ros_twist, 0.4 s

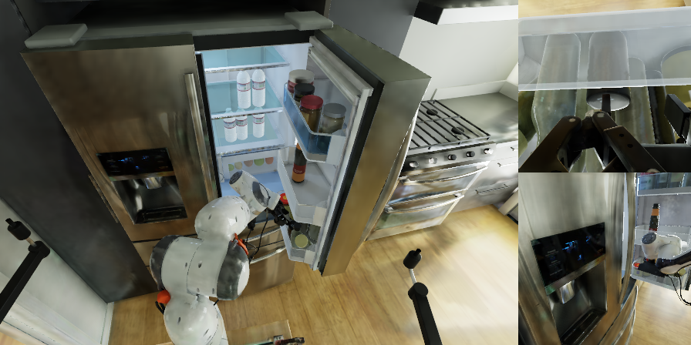R 460 -346 157, -6 -63 -78, 100 -10 0, 55. Camera -228 -106 1097, 72 -12 -68, -16 -99 0

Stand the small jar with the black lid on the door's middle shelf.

twist: {linear: {x: -0.026, y: -0.008, z: -0.008}, angular: {x: 0.00, y: -0.01, z: -0.14}}
gripper: {position: 0.056}
